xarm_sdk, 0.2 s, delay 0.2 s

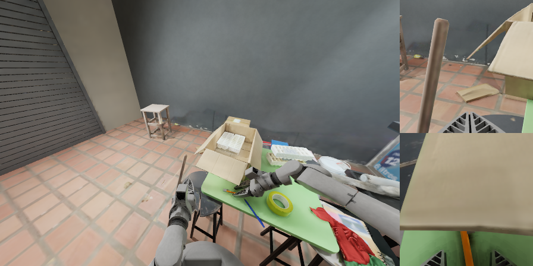R 449 -195 23, 24 55 -80, 91 -41 -1, 39. L 448 83 119, 95 -6 -31, -6 -100 0, 0. Base. Camera 44 23 664, 86 0 -51, 0 -100 0
right.set_servo_cartesian([448.7, -194.8, 22.7, -179.6, -37.0, 65.6])
right.set_gripper_position(277)
left.set_servo_cartesian([448.3, 82.5, 119.0, -179.9, -71.8, -3.5])
left.set_gripper_position(0)
base.move(0.0, 0.0, 0.0)

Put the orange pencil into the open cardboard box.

right.set_servo_cartesian([448.6, -195.0, 19.0, -179.6, -37.0, 65.7])
right.set_gripper_position(283)
left.set_servo_cartesian([448.3, 82.5, 119.0, -180.2, -71.9, -3.1])
